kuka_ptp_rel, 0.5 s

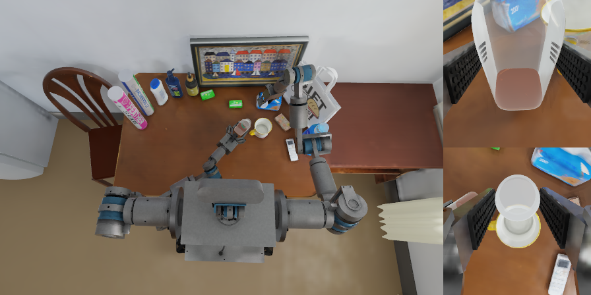R joints 160 -93 -98 -63 13 120 -7, 569 -188 255, 19 10 -98, 36 -93 -3, 42. L joints -81 -101 151 -90 50 42 -28, 490 -86 113, 74 -49 -46, -63 -74 -22, 62. Camera -37 13 1406, 30 1 -95, 2 -100 -1

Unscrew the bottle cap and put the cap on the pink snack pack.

R: PTP_REL {A1 -4.71, A2 0.96, A3 21.69, A4 14.60, A5 -25.56, A6 -10.08, A7 -0.61}
R: GRIP(0.0)
L: GRIP(21.1)
